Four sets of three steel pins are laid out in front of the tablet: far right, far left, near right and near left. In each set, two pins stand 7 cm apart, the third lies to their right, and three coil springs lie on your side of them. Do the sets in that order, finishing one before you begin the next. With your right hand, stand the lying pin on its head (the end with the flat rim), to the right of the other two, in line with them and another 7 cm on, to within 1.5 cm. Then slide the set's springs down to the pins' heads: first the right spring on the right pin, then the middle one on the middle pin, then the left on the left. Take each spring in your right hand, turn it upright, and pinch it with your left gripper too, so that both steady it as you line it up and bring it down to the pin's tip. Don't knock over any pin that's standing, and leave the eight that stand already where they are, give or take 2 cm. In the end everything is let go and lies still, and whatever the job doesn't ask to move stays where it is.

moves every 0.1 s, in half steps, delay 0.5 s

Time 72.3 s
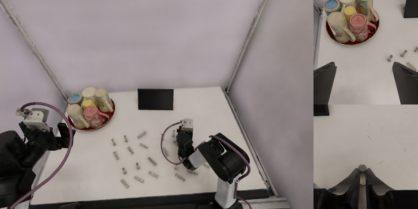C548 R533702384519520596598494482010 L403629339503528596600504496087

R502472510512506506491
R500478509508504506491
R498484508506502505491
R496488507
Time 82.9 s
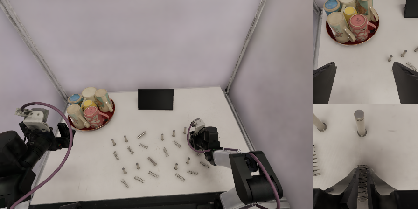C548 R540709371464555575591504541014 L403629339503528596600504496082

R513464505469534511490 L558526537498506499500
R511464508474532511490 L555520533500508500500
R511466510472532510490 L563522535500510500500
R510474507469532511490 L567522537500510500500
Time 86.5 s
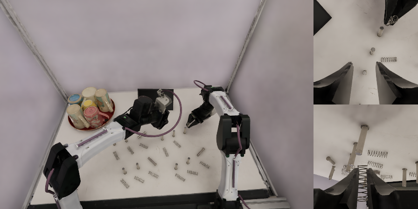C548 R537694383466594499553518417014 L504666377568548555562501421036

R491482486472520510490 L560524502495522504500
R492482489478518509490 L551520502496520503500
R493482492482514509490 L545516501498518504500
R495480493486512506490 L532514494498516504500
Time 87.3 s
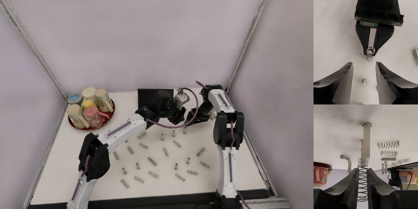C548 R535696386456589485535502406014 L526673385577549542548499412036

R500476491492504503490 L523508494499510502500
R501480489494504503490 L522510493499510502500
R499486488494502503490 L518508491499510502500
R500492491 L514504489501510503500
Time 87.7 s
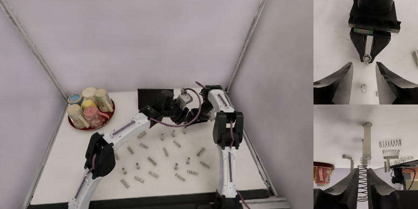C548 R534697386455588485533500405014 L529675386578550539545499411036

R498494495 L510500489501508503500
R498496499 L508496489502508501500
L508496489502508501500
L507496490502508501500
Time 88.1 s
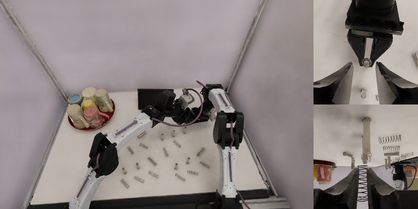C548 R534695386454587483531499405014 L532677387578550537544498410036

L506496492500506500500
L505496494
L502500496
L501506498
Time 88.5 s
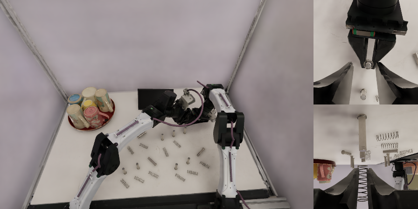C548 R534694384453586481531496405014 L532677387578551536543498410036

L500506500
L499506502
hold
hold
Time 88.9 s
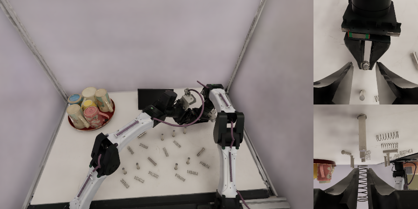C548 R534694384453586481531496405014 L533676386579550534540499408036

hold
hold
R500502500 L500510500
R501504498501500498490 L502524501
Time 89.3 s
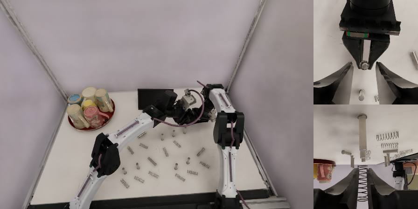C548 R534694385453586482531497405014 L533677386579551534540499408036

R501504498 L502524501
R501504498 L502528501
R502504496 L502524501
R500502496 L502522501
R500502496 L502520501
R500502496 L502514501500500500494
R502502496 L502506501503500499494
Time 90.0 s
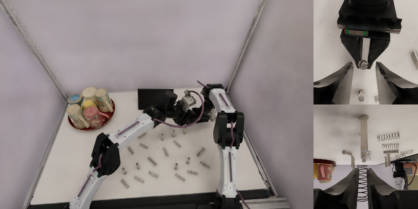C548 R534694385453586482531497405014 L533679386579551533540498408036

R503502495 L502506501503500499495
R502502496 L502506501
L502506501
L500508500
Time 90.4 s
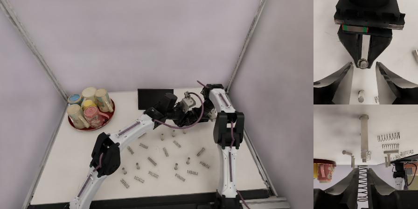C548 R534694385453586483531498405014 L533681386579551533540498408036

R502496501 L500504500500500500495
R502496501 L500500500500498500495
R502496501 L500494500501498498491
L499492502501498498494
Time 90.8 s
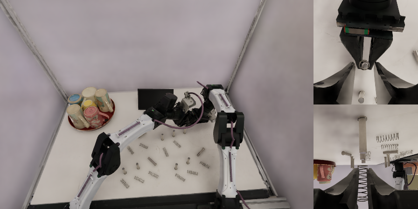C548 R534695385453586482531496405014 L533682386579551533540498408031

L499494502500498500488
R500496500 L499490502500498500491
R500496500 L499490502500498500494
R499496502 L500490500
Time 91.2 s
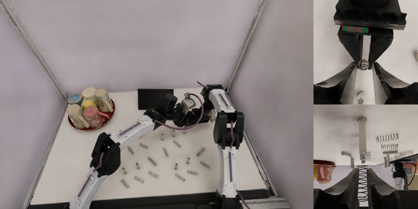C548 R534695385453586482531496405014 L533683386579551533540498408026

R499496502 L500490500
L500490500
R500504500 L500496500
R500512500 L500506500
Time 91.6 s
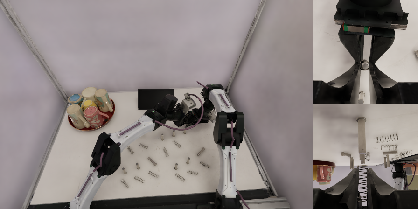C548 R535695384453586481531496405014 L533684386579551534540499408015

R500520500 L500514500
R500522500 L500516500
R498526499 L500520500
R498532499 L499526502
R500530500 L499524502
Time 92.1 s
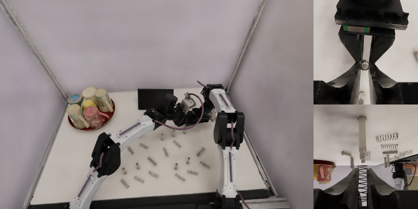C548 R535694385453587482531497405014 L533683386579551534540499408015

R501524503 L501518503
R499518502 L501514503
R499518502 L501512503
R499518502 L501512503
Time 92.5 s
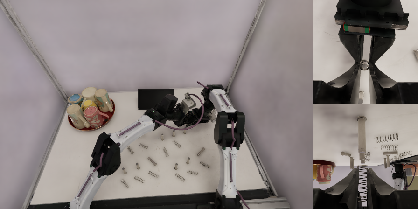C548 R535695384453587482531497405014 L533684385579552534540499408015

R500518500 L501512503
R500516500 L499512502
R498514499 L500508500
R498510499 L498504499
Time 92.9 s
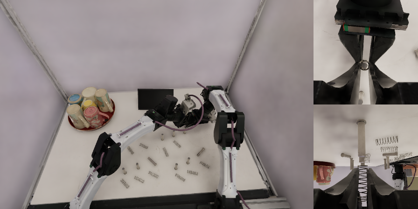C548 R534696384453587482531497405014 L533685385579552533540499408015

R496508498 L498502499
R496508498
R495506497494500503490 L496502498
R495506497495500504490
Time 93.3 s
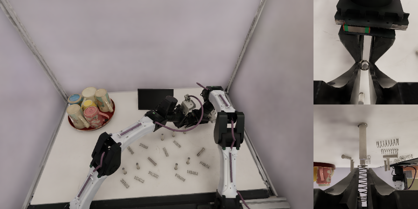C548 R535697385454587483531498405014 L534686386579551534540499408015

R496506498
hold
L501496498
L501494498
L501494498
